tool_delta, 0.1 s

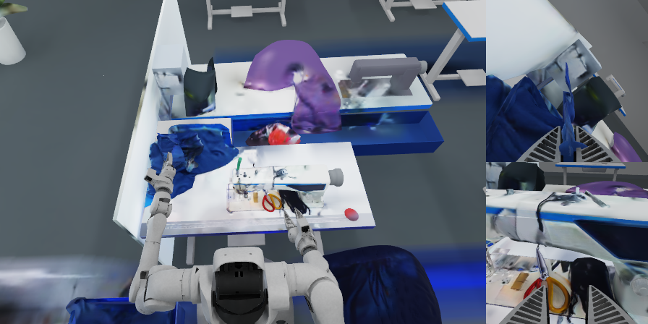R 194 1246 518, -17 46 87, 98 -1 20, 41. L -417 1228 832, -8 21 98, 60 -77 21, 12. Camera 1415, -2 84 54, 100 2 0

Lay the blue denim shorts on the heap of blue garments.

R490494521506498496501 L482486499501502494488
